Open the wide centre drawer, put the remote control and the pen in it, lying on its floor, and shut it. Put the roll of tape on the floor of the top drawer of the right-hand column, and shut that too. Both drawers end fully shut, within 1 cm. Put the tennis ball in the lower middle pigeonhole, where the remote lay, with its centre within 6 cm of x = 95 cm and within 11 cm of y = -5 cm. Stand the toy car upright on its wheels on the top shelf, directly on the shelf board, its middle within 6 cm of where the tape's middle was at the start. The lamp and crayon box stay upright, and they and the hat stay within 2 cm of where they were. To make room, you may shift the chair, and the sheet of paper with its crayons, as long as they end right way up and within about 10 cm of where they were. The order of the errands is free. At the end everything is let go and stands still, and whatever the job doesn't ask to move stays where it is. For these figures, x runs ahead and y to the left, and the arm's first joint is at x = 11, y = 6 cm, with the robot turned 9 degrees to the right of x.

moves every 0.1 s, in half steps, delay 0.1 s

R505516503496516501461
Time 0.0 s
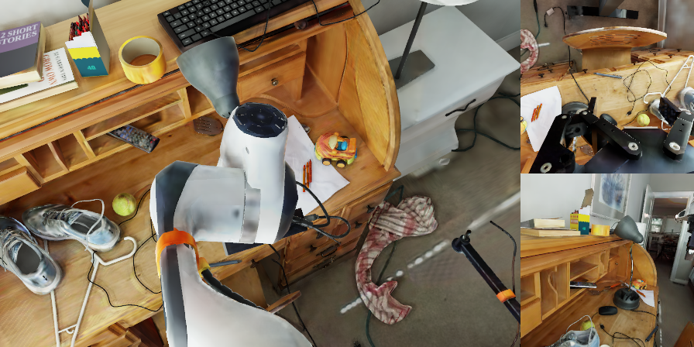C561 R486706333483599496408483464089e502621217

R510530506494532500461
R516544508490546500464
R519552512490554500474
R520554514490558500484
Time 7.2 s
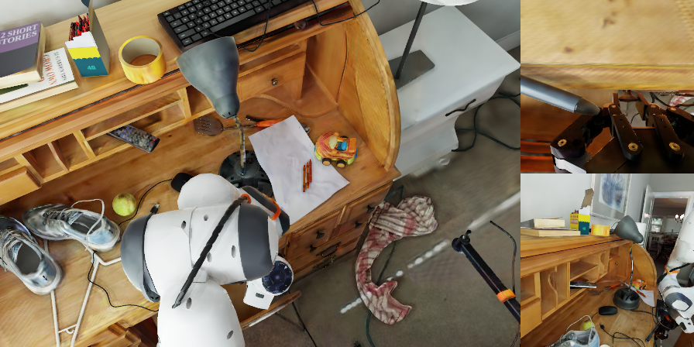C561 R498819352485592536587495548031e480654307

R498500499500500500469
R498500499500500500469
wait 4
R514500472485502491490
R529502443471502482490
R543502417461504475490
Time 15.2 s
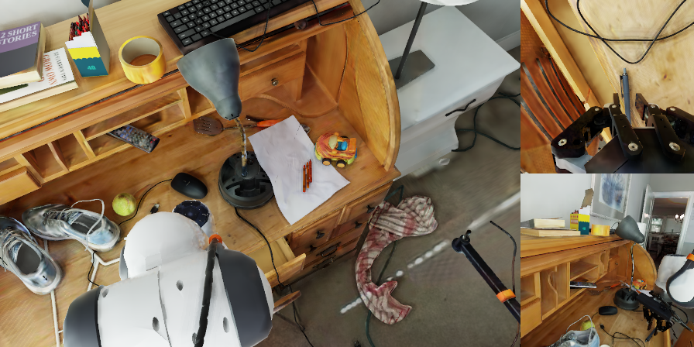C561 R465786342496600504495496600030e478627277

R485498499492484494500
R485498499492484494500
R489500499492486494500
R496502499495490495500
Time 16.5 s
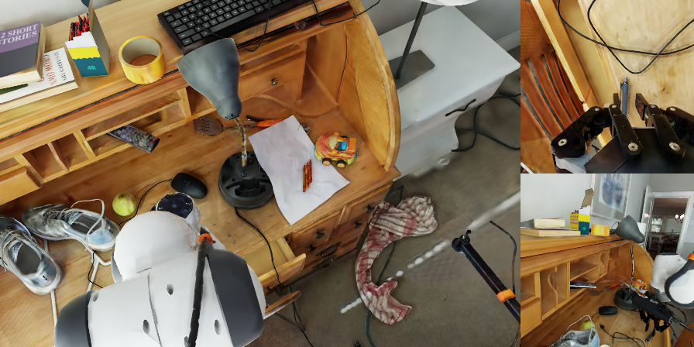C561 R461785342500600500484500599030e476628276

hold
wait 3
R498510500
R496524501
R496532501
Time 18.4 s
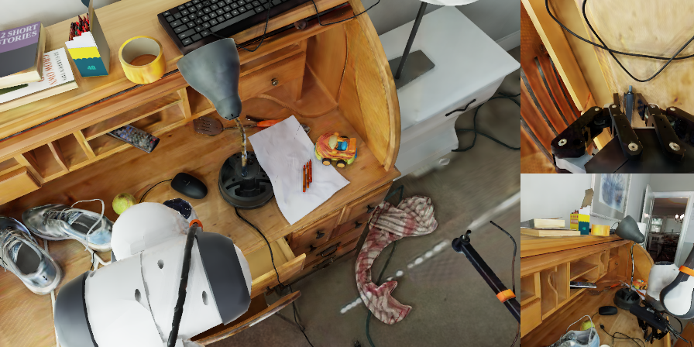C561 R460794342502600498485502599030e472633283

R499514504
R499512504503498503470
R500510502502498501470
R502510500500498502473
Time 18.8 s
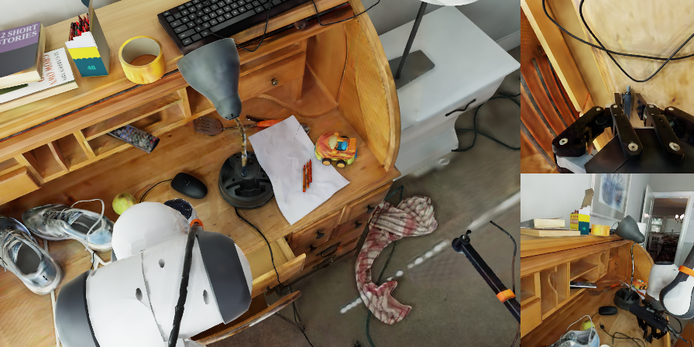C561 R460794343501600499486501599022e472633284

R503510495500498502483
R502510493500498502488
R502510493500498502488
R502510493500496502488
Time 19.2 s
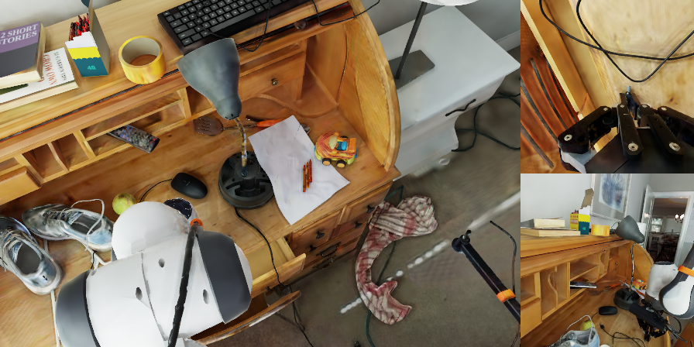C561 R460794343501600500486500599012e472633284

R502510493
R502510493
R502510493
R502510493
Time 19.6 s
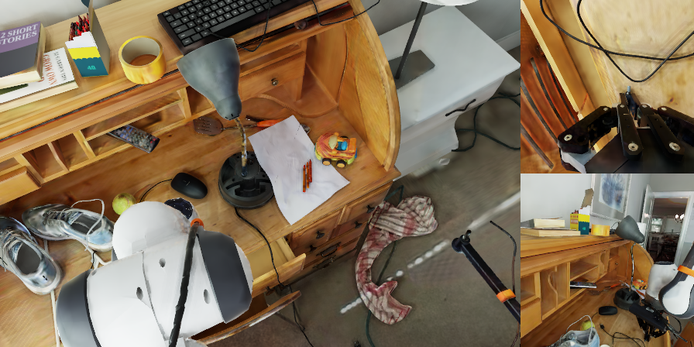C561 R460794343501600500485500599012e473633284

R502510493
R502506493
R502502493
R502500493
R500500500500500500490
hold
R500498500
R500496500
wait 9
R504470499498498500490
R508442498496494501490
R525432494485482499490
R540426488475468500490
R552430485470460505490
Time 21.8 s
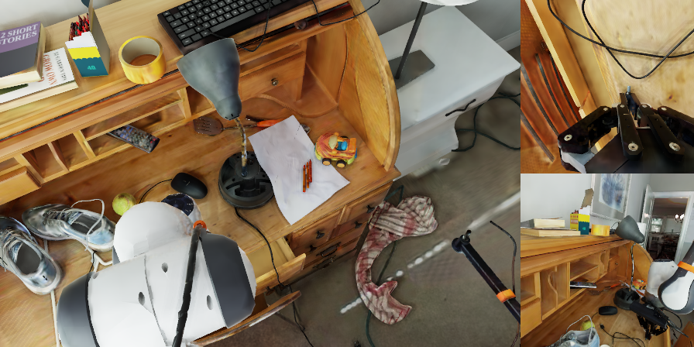C561 R461791343501600496481504598012e474632282

R560440483470456512490
R558460477475458525490
R549476473480464536490
R535490469484468545490
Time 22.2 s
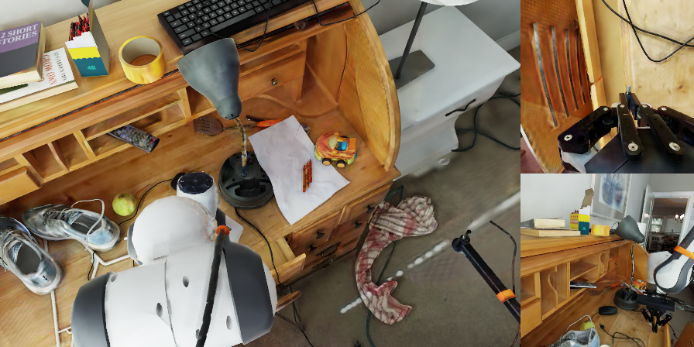C561 R471785340496598480459516590012e480629280

R527496467488472550490
R521502470488472552490
R520506472489474554490
R521508476490472552490
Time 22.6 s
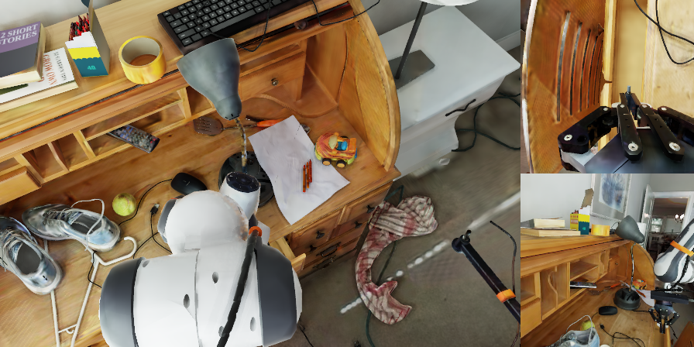C561 R476786334476593472444511582012e487630283

R519510479490472552490
R513512486489462538490
R507512494490454527490
R502512500490448517490
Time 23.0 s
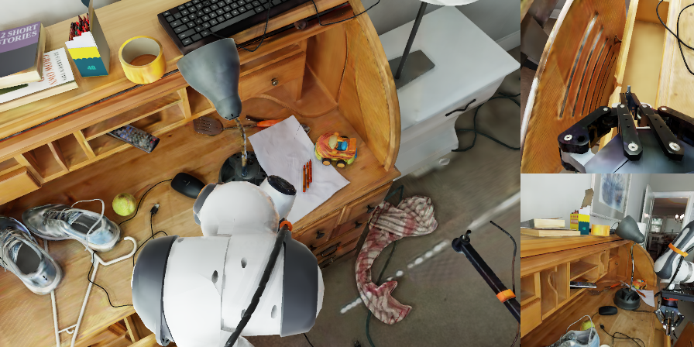C561 R480789330463585462431502572012e492634289

R502510500490442511490
R506510500489442507490
R510510500489440505490
R512510499489440505490
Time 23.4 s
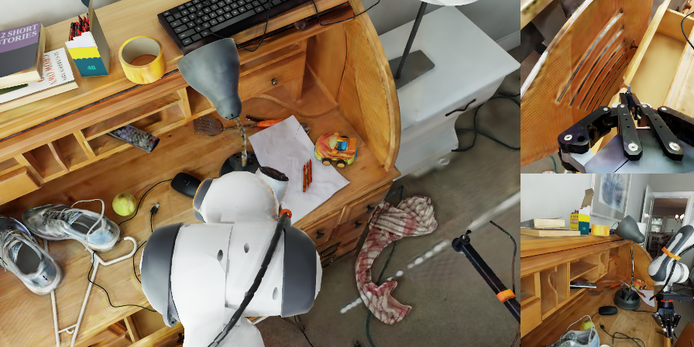C561 R481792330472581449413501550012e492639295

R514510499489440505490
R514510499489440505490
R516508498489442505490
R517508502493442504490
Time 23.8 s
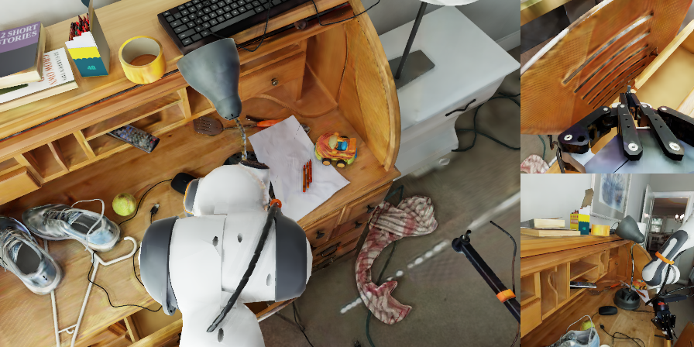C561 R482794328486578439403501523012e490644299

R518508506497442503490
R516508515507442502490
R516506523513444503490
R516508531521444503490
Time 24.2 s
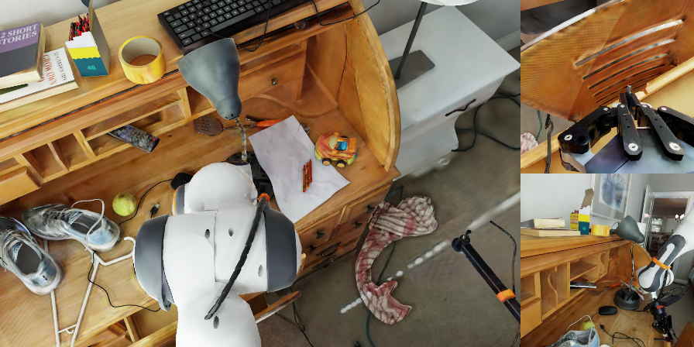C561 R484797329500578437400499499012e487647302

R516510533526446504490
R515510527528446505490
R514506523528446505490
R512502524535454510490
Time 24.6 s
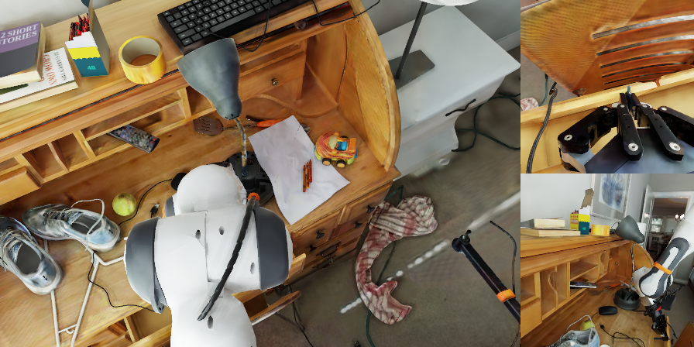C561 R486802334515585449405498470012e484646301

R510500524540462513490
R510498522548474517490
R511498520550482520490
R511500518553488524490
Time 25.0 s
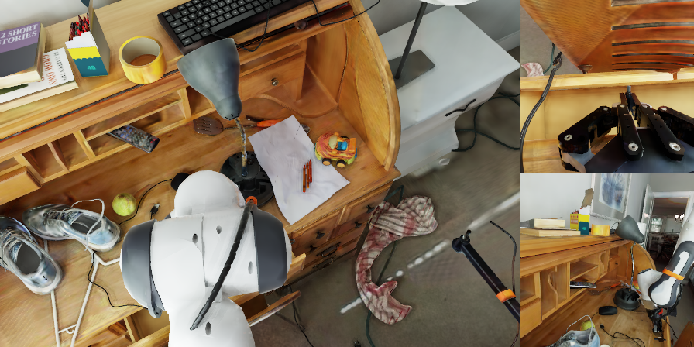C561 R486806338515593467410499457012e485645300

R509502520554490526490
R512516514545492522490
R511524503533494517490
R506532500524494513490
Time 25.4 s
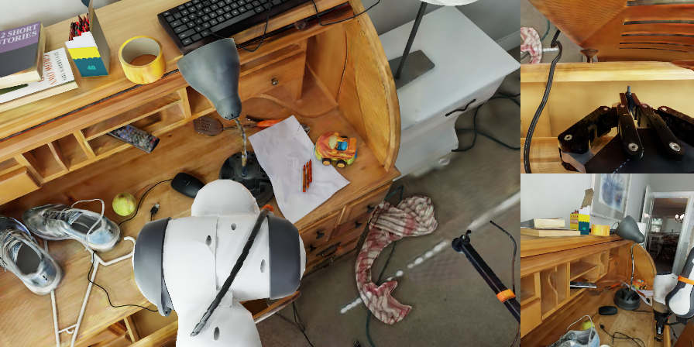C561 R488810341505599490411500454012e489644299

R500526502516496508490
R497524503514496507490
R497520505512496505490
R499516504512496505490
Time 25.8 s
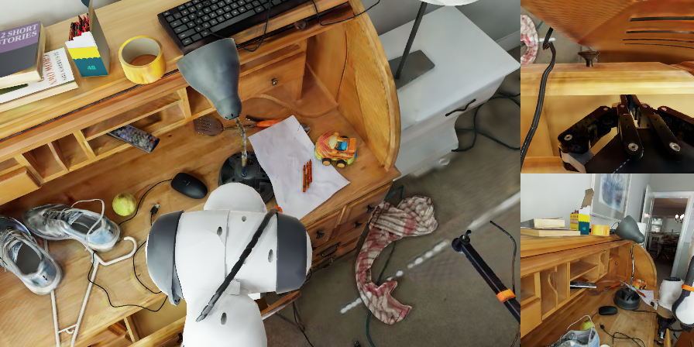C561 R488816341501600498411500454012e491649303

R503514505509496504490
R505512505509496504490
R506510507509496504490
R504510509509496504490
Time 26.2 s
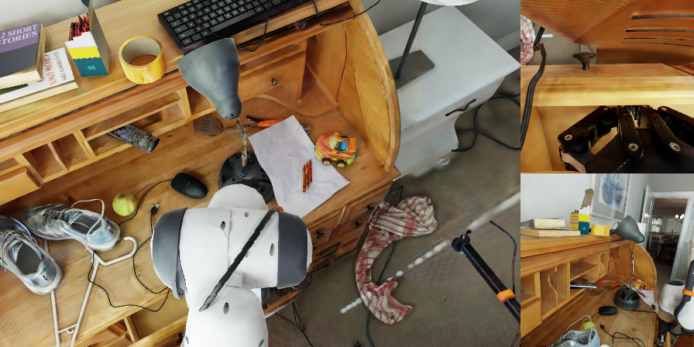C561 R488819340499600500411500454012e492652305

R504508509509496504490
R504504509507496502490
R503498512507496502490
R501494512507496502490
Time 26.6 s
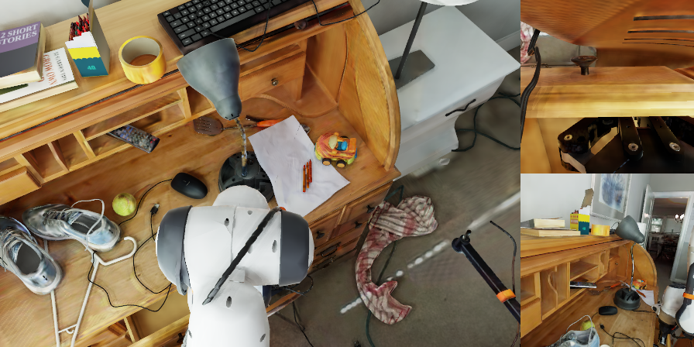C561 R489822340498600502411499454012e493654307

R501490512506496500490
R503490512504496501490
R502490510504496501490
R502490510
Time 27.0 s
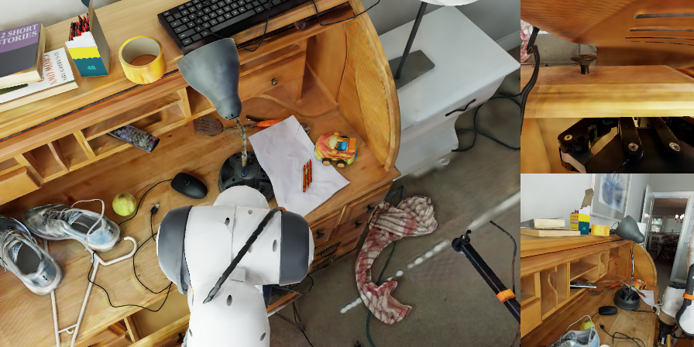C561 R489822340498600503412500453012e493655307

R503492505
R502492501
R500494500
R500494500
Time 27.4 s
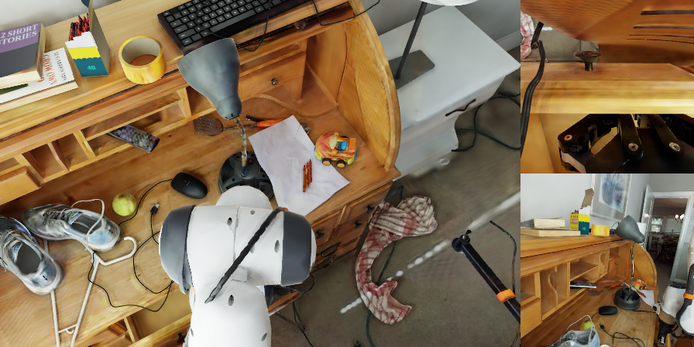C561 R489821341498600505412500452012e493654307

R498494499
R498494499
R498496499
R499496496
R499498494
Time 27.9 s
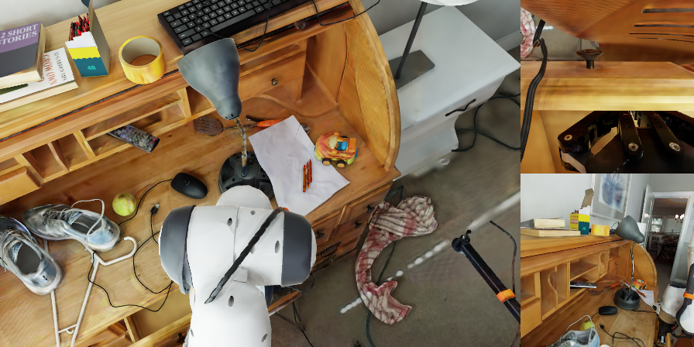C561 R489821342498600505412500452012e493654307

R499498494
R499498494
hold
hold
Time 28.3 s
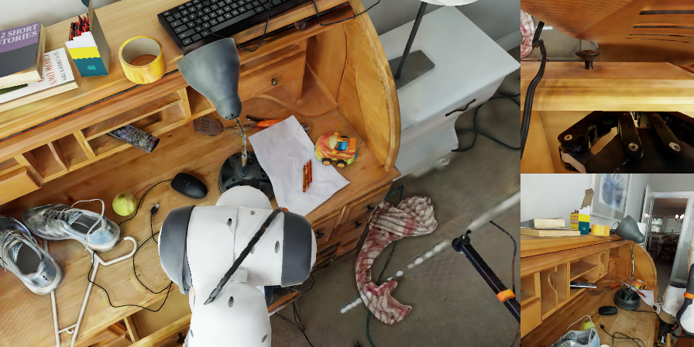C561 R489821341497600505412500452012e493654307

hold
hold
hold
R500502500500500500518
R500502500500500500518
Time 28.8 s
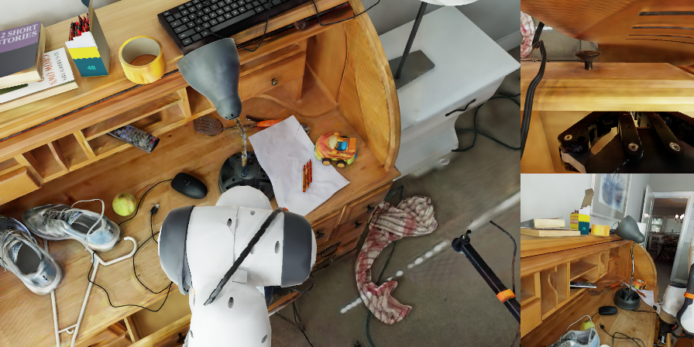C561 R489820341497600505412500452012e493654307

R500502500500500500518
R500502500500500500509
hold
hold
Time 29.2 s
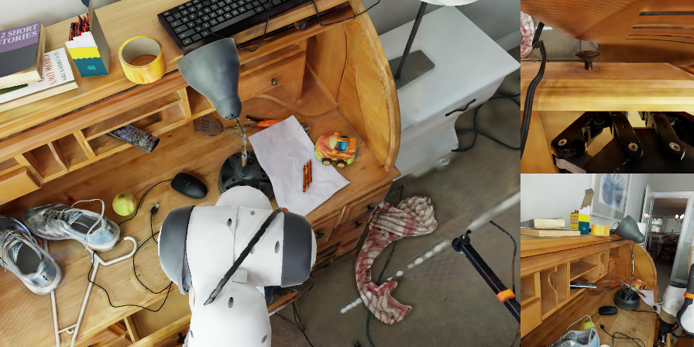C561 R489820341497600505412500452030e494652306

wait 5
R502454500
R502406500
R501362498
R505330495
R495318497500498500540
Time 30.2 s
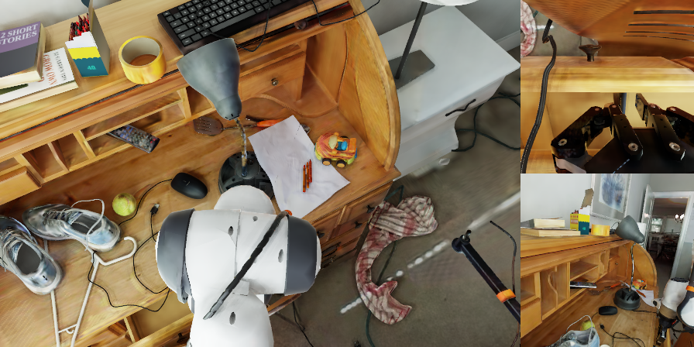C561 R488809343497600505412500452030e495644298

R483320498502496501540
R456338513507492504540
R432358525510488508540
R416374537513486509537
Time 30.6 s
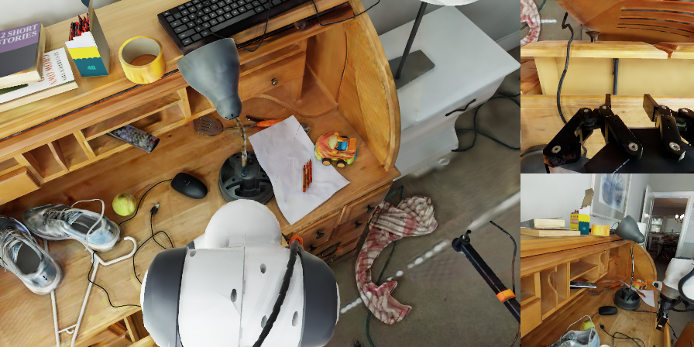C561 R482785346494599508414499449060e495628280

R410384545513486511528
R408388552513486511519
R407388558513484511510
R407390573518484514500
